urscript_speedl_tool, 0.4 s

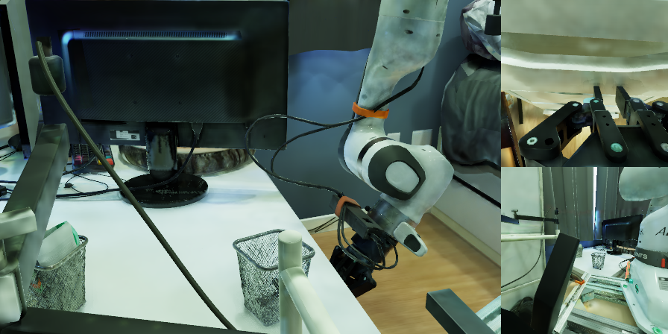R 154 624 909, -59 79 -18, -29 0 96, 24. Camera 514, 0 36 93, 100 0 0

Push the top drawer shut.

speedl(in_tool([0.032, 0.038, 0.024, -0.01, 0.01, 0.02]), a=5)
rq_move(186)
